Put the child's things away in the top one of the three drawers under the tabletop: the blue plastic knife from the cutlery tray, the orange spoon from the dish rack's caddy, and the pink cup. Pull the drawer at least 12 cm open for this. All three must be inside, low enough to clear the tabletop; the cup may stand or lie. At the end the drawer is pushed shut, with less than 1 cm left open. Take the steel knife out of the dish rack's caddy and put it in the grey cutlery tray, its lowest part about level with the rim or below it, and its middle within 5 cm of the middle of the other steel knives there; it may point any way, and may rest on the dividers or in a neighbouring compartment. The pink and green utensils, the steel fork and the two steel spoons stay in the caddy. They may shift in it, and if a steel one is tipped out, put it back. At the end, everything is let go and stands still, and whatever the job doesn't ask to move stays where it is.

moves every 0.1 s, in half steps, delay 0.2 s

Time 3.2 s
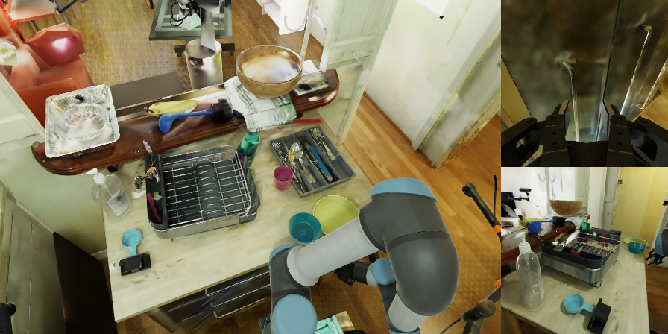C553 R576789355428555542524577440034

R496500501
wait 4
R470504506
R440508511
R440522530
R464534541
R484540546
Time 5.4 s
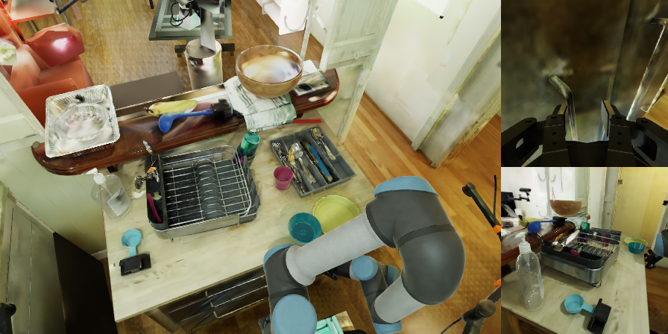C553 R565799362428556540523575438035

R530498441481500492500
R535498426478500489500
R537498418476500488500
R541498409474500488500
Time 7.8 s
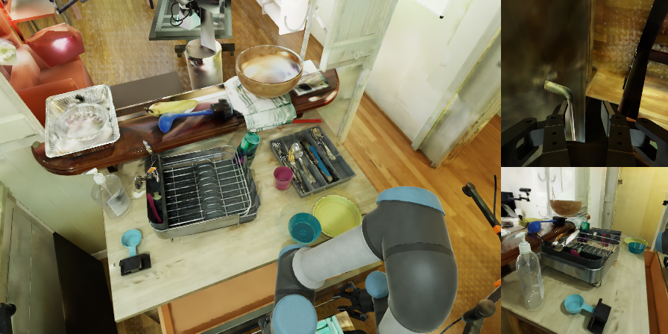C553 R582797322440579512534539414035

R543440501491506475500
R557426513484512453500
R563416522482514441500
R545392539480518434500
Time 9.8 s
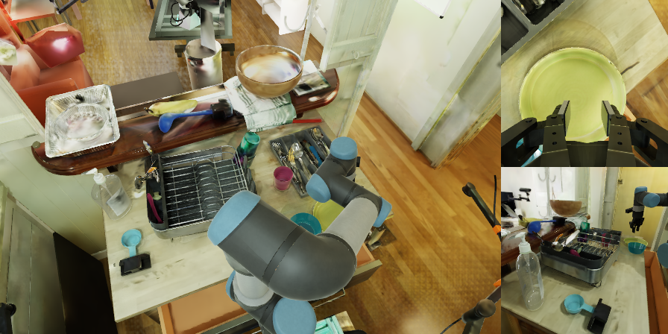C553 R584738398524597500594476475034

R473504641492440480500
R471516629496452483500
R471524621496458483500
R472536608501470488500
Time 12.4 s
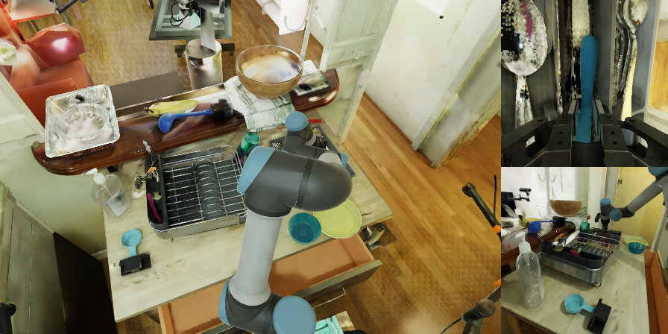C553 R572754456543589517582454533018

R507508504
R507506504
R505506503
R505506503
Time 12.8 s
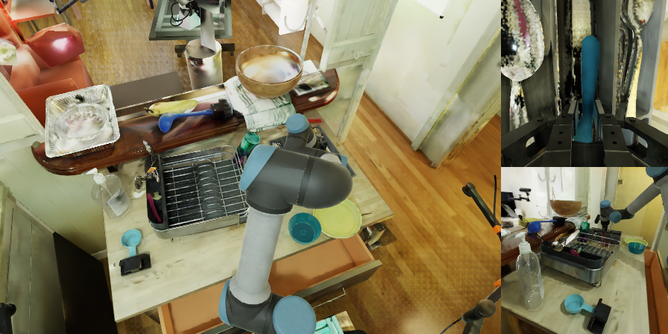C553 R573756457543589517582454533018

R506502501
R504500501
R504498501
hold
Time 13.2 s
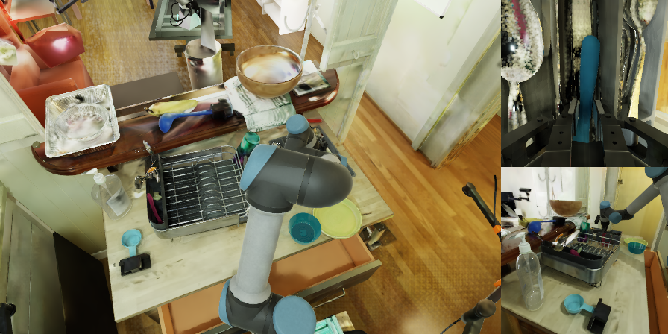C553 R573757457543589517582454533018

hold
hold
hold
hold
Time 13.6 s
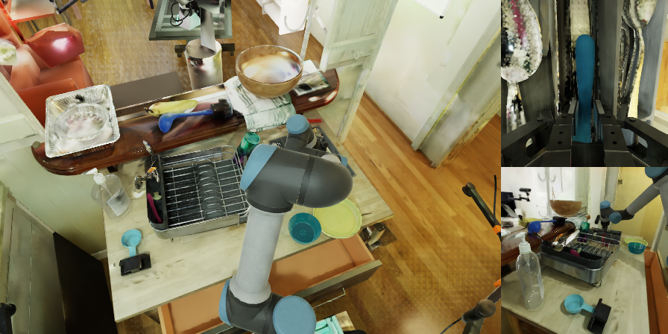C553 R573757457543589517582453533018

hold
hold
R500500500500500500482
R500500500500500500482
R500500500500500500484
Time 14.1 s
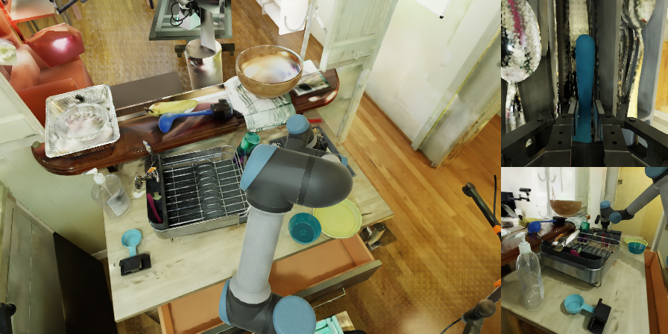C553 R574757457543588517582453533017

R500500500500500500486
R500500500500500500486
R500500500500500500486
hold
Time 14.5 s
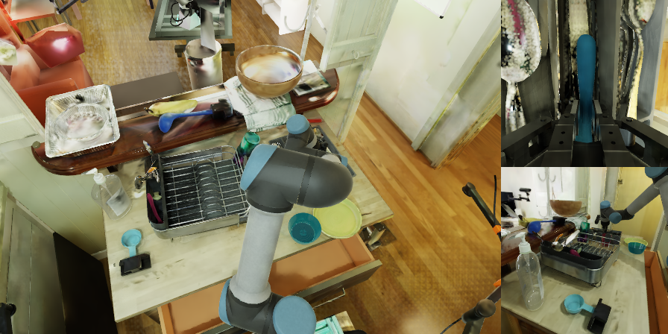C553 R574757457543588517582453533014

hold
R495486497
R487472495
R481460492
R479460491
R479452485499504504490
R479446477496506507490
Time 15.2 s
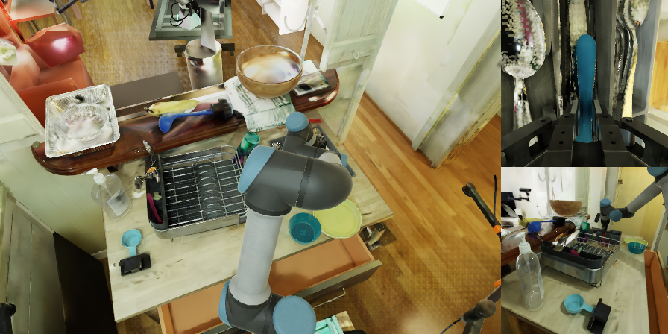C553 R572753456543589517582454533014

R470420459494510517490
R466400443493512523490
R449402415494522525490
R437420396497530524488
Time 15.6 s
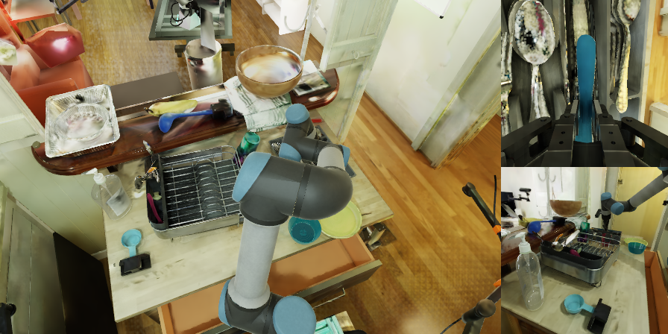C553 R568742451538592513587460530013

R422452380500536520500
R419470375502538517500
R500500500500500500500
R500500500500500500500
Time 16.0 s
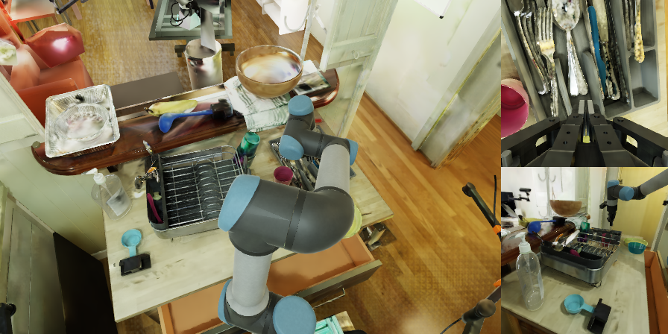C553 R556729432525597505596474514001

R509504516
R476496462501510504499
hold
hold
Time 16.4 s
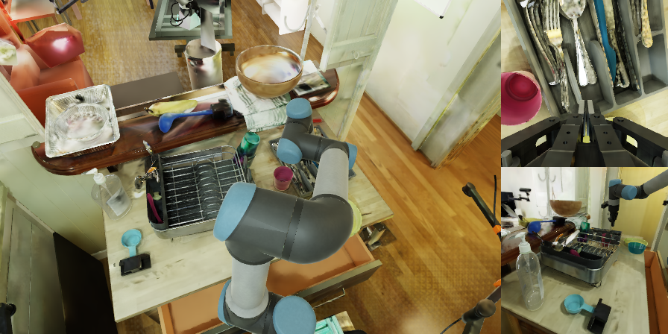C553 R555729430525597505596475511001

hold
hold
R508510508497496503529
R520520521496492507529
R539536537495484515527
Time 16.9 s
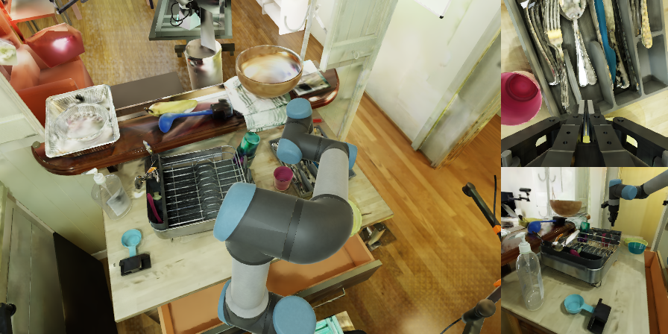C553 R555729430524597505596475511002

R547544545494480517515
R556550553493478521500
R556552553494480519500
R554550551494480519500
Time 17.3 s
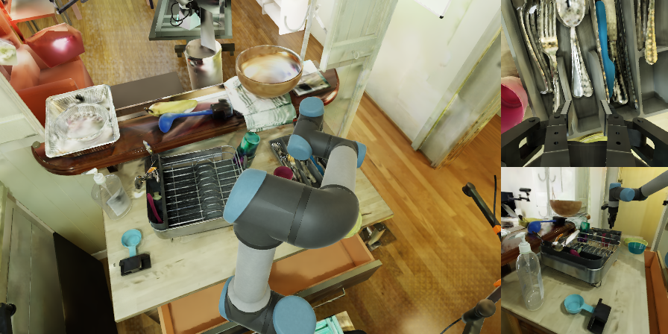C553 R561735436515599504596484521030

R551548548494480519500
R539534537495484515500
R529526527496490509500
R514512511497496503500
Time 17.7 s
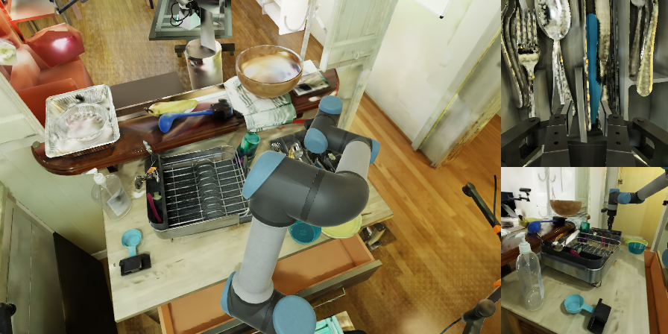C553 R571744445503600501594497534030

R507508506
hold
hold
hold
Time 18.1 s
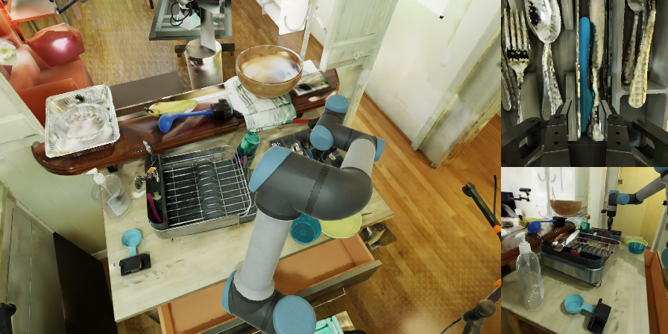C553 R573746447500600500593500537030

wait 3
R493506523499500506487
R486510546495500511487
R478516569494500517488
R475516574494500519500
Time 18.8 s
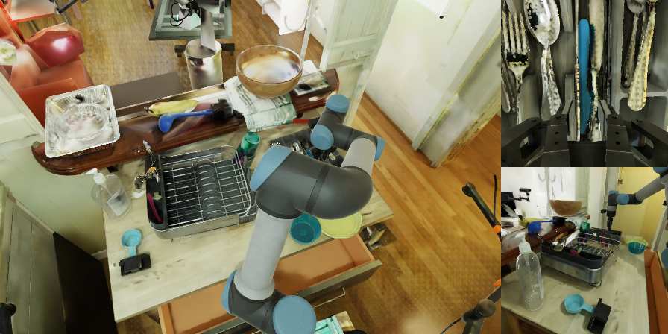C553 R573746450498600499593502537023

R475522568495500515500
R477524556495500513500
R483532531496500507500
R487536513
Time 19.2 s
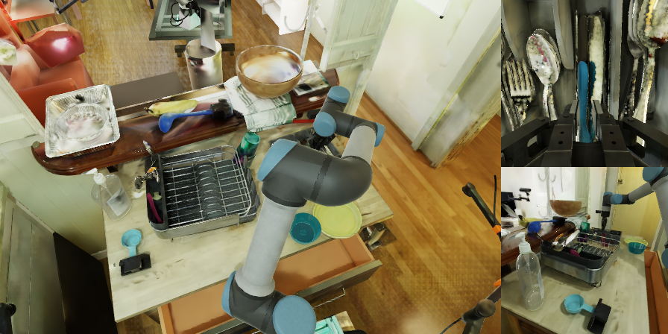C553 R569750462488599495592513536016

R492526500
R494512499
R496502499
R496502499
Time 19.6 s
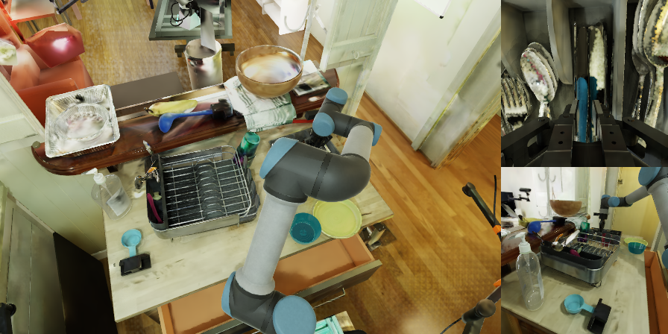C553 R568755465485599494592516536016

R496502499
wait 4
R498506500
R498512500
R498514500
R498514498
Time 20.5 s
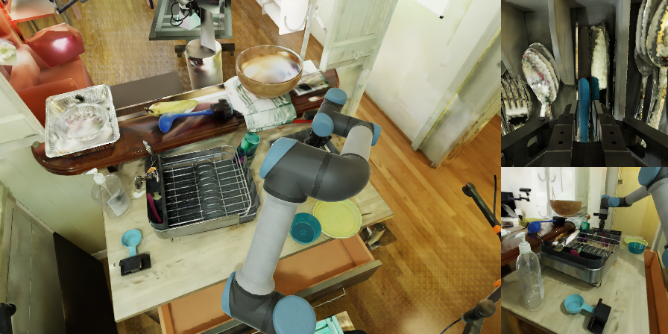C553 R567755465485599494592516536016

R498512498
R498510500
R498506500
hold
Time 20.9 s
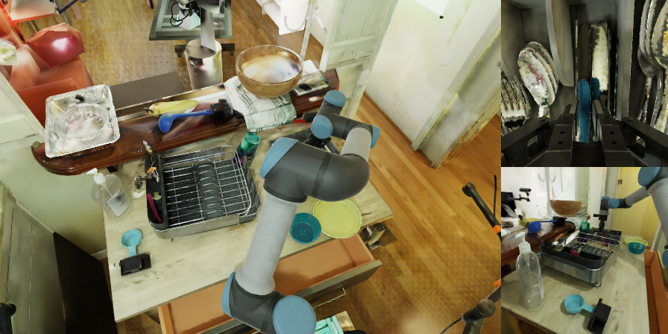C553 R567757465485599494592516536016

hold
hold
hold
R500500500500500500484
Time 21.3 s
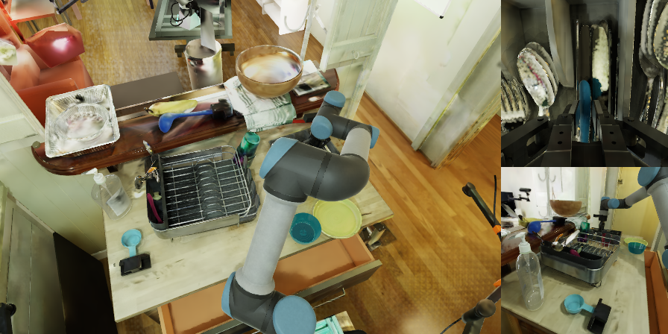C553 R566758465485599494592516536016

R500500500500500500484
R500500500500500500486
R502502500500500500493
R502502500500500500493
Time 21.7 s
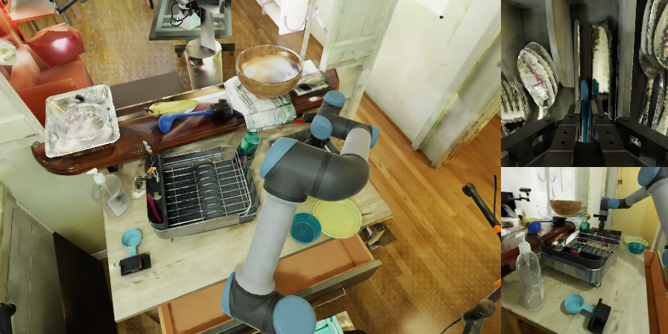C553 R566758465485599494592516536008

R502502500500500500493
R500502500
hold
R502492500
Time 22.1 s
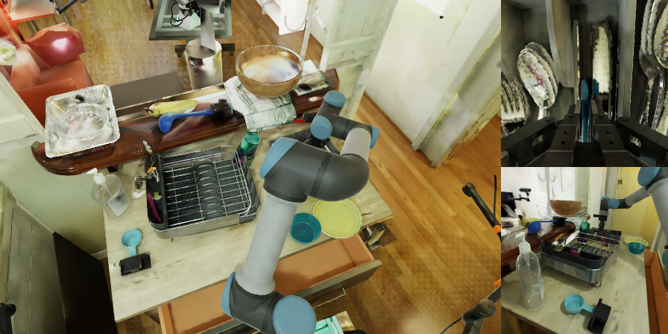C553 R566758465485599494592516536008

R506482501
R506474501
R508466502
R506450499
R506434499
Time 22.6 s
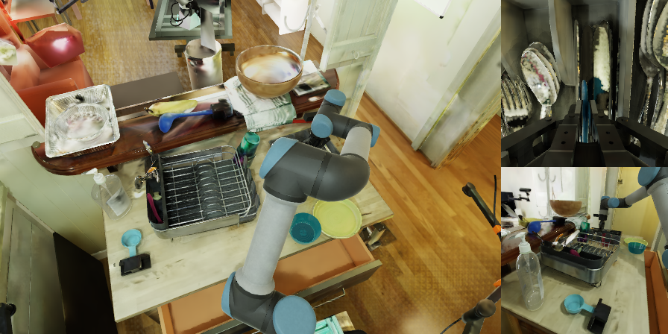C553 R566756464485599493592517536007

R506430499
R508434500
R508456500
R508472502
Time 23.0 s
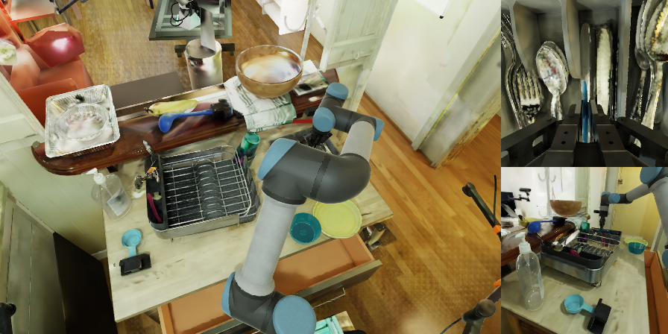C553 R566748464485599493592517536007

R505486503
R505486503
R505486503
R505486503
R503490503
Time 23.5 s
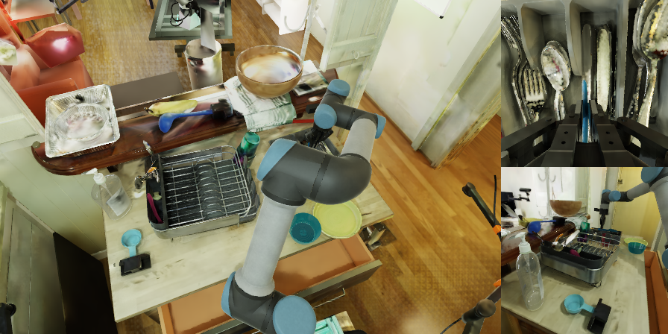C553 R567744464485599493592517536007

R502494500
hold
hold
hold
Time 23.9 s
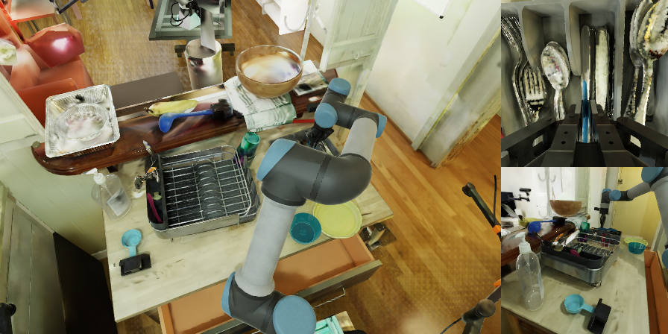C553 R567743464485599494592516536007

hold
R490486481500504498493
R480472463501508494493
R460452430502516490493
R449442409503520488493
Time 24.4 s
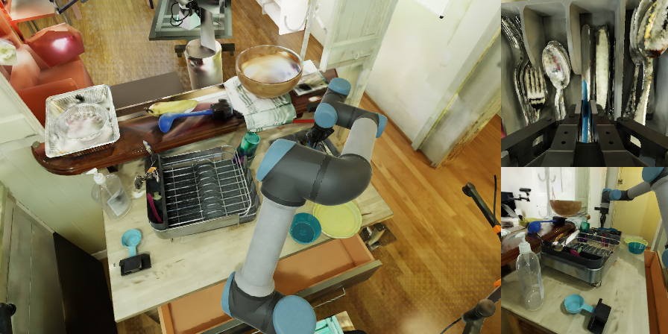C553 R567742462486599495593515535007

R437444388502526490493
R432454382502528490493
R427472375501532494493
R426482373499534494493
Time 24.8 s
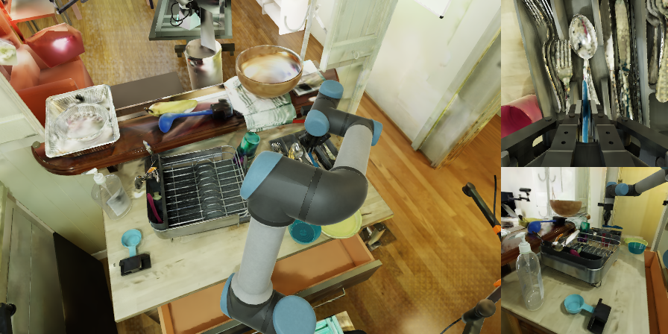C553 R558732446492600498597508522007

R426490371498536498493
R424492372499536496493
R424494372498536498493
R424494372498536498493
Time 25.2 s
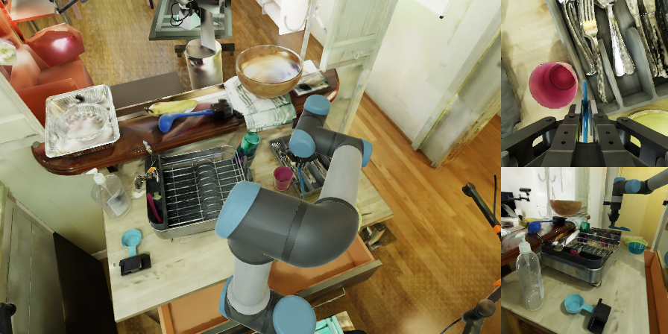C553 R545727423495600499600505501007

R426494371498536498493
R424496370500536498493
R424498370501536496493
R422500372500536498493
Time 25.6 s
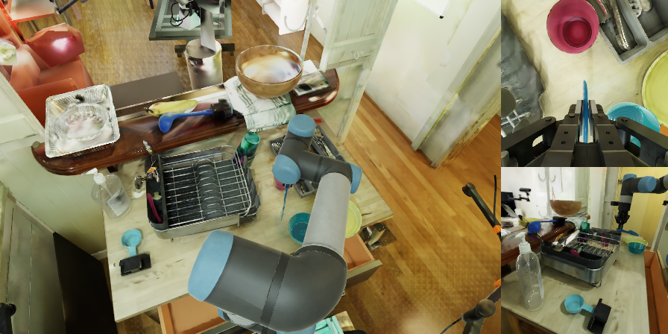C553 R532726400497600500597503478007

R420504373500536498493
R417508375500536498493
R417514377500536498493
R414518378503536497493
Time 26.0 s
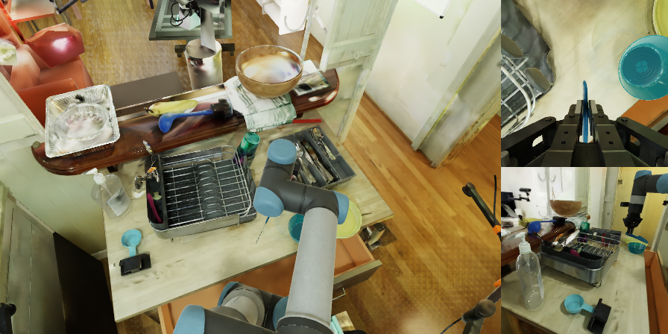C553 R518725377499600502590502456007

R412522382505536497493
R409526383505536497493
R409532385504536499493
R408536387505536497493
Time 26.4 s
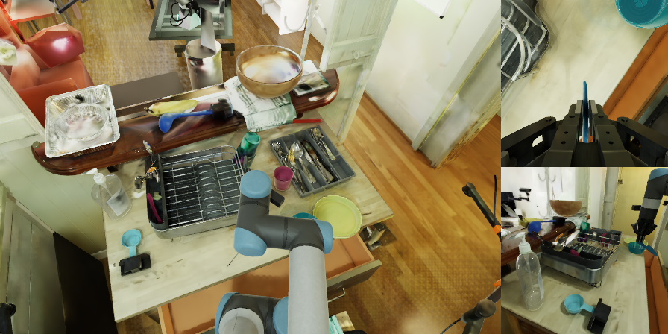C553 R503727355501600504577502437007

R407538391507534497493
R407540393507534497493
R409540396509532498493
R411542396507532495493
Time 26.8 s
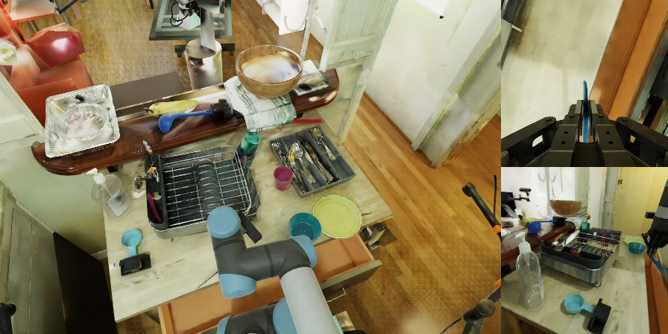C553 R486733336504600508561504421007

R415552403509532496493
R418564408511534496493
R439584435515532497493
R456598457517528498493
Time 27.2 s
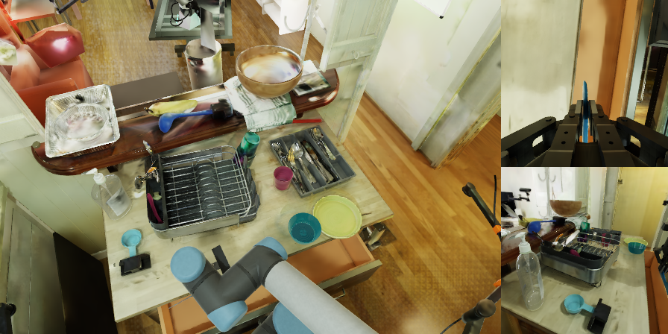C553 R470740318508599513544508411007

R484612482518528502493
R496616491519528506493
R511608498516532512493
R514596501513534515493
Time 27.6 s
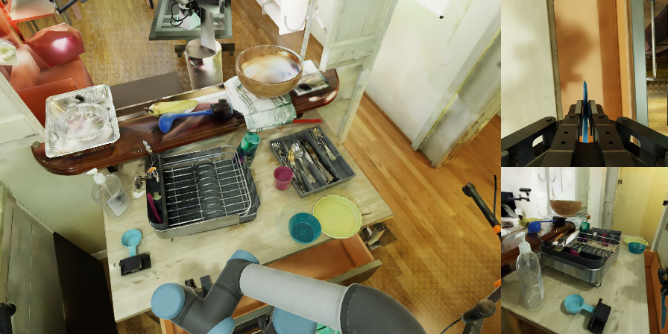C553 R462757311510597522526519405007

R510582500509544516493
R504576501505550513493
R496572501504556517493
R495570505506556520493
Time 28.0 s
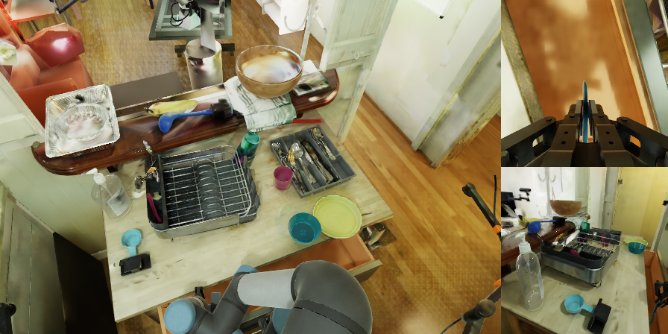C553 R463773312507596528501528404007

R492568507507558524493
R492564508507560524493
R492564508507558524493
R493564511508554520493
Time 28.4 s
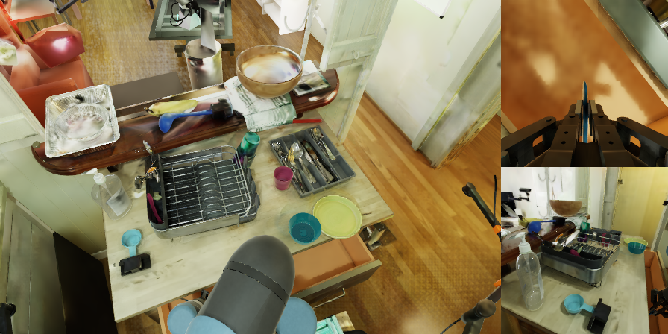C553 R461785314504595530463530412007

R499566512503530505493
R505568515498510489493
R510552512495474476493
R512538511495454474493
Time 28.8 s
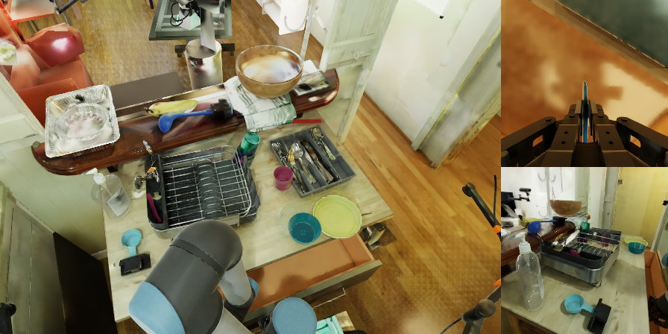C553 R459796316503594533437528427007

R512524509494438472493
R512524509494438472493
R510524508494438470493
R508524510495440468493
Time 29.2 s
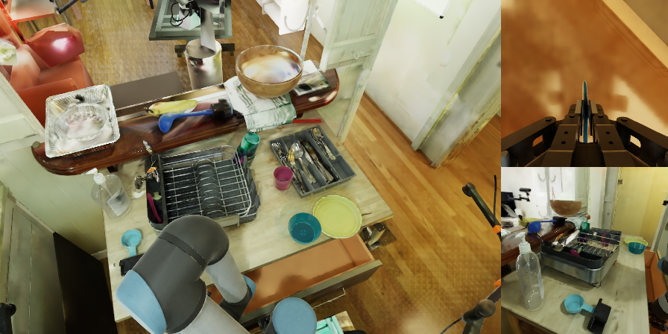C553 R461802319509594532465534413007

R508528512496442472493
R507532514495442478493
R512536511490454498493
R515534507485466511493
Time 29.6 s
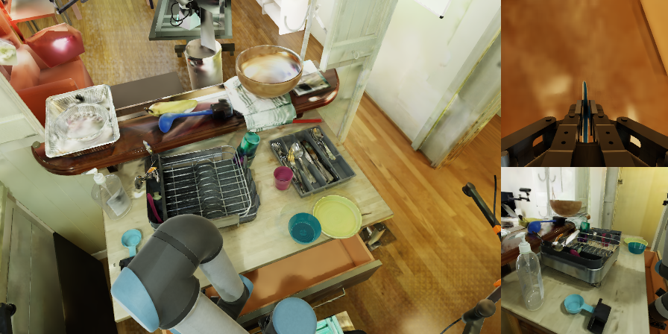C553 R461806321513593534506534406007

R514522501487484511493
R509510498493492505493
R503502497
R503502497
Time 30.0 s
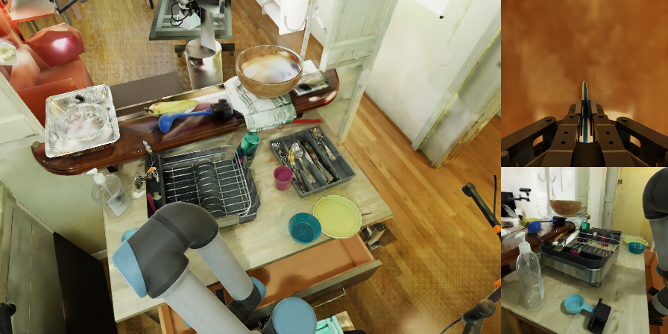C553 R463811323503595530523528407007

R503504495
R505504495
R503502497
hold
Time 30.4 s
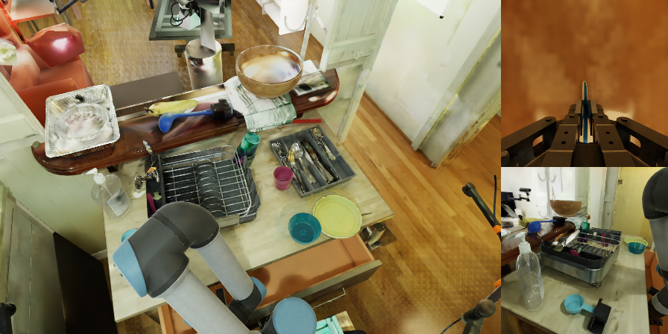C553 R463811323503596530523528407007

hold
hold
hold
R495488495508512490517
